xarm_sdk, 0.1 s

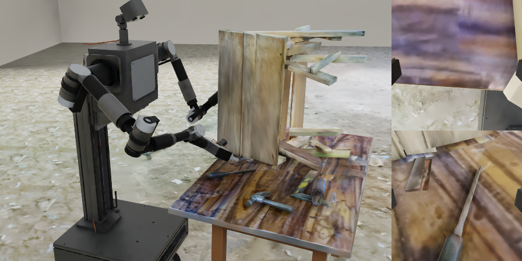R 498 17 109, 43 74 -52, 83 -55 -10, 82. L 481 420 104, 4 -1 -100, 0 -100 1, 82. Camera 950 -1679 866, -32 88 -34, 94 34 0
right.set_servo_cartesian([497.9, 17.3, 109.0, -169.2, -57.8, 47.0])
right.set_gripper_position(850)
left.set_servo_cartesian([481.3, 420.2, 104.2, 179.5, -2.2, -0.1])
left.set_gripper_position(850)

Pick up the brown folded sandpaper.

right.set_servo_cartesian([494.0, 114.2, 61.3, -177.1, -60.9, 55.7])
right.set_gripper_position(843)
left.set_servo_cartesian([481.3, 420.3, 104.2, 179.5, -2.2, -0.1])
